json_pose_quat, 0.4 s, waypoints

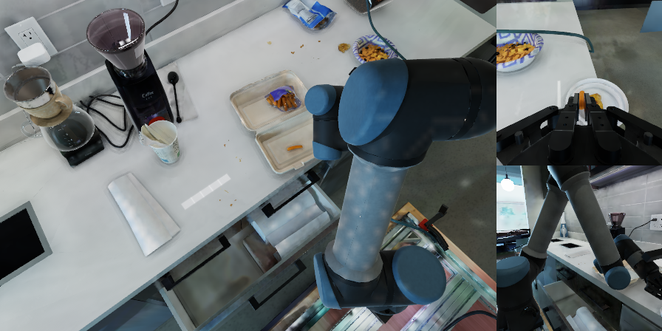R 392 -362 40, -14 -83 -54, -98 17 0, 7. Camera 159 336 841, 34 -29 -90, -64 -77 0
{"arm": {"position": [0.392, -0.362, 0.040], "rotation": [0.365, 0.564, -0.674, 0.308], "gripper": 0.007}}

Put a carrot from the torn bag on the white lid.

{"arm": {"position": [0.391, -0.360, 0.036], "rotation": [0.366, 0.565, -0.673, 0.307], "gripper": 0.000}}
